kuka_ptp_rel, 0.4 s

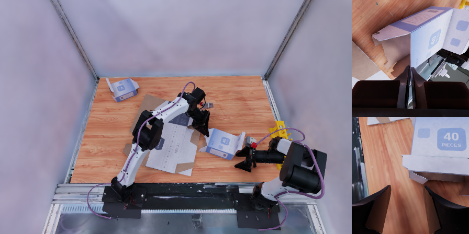R joints -21 89 35 -58 -63 -104, 187 -234 41, 15 89 -42, 95 -25 -18, 61. L joints -37 136 116 -56 43 -22, 306 -84 80, -26 -66 -71, -25 -66 71, 2. Camera -146 34 953, 53 5 -85, 6 -100 -2

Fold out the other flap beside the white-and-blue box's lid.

R: PTP_REL {A1 5.73, A2 -4.22, A3 -3.02, A4 11.07, A5 -1.20, A6 13.43}
R: GRIP(60.9)
L: PTP_REL {A1 0.02, A2 0.13, A3 0.28, A4 -0.21, A5 0.00, A6 0.04}
L: GRIP(0.0)
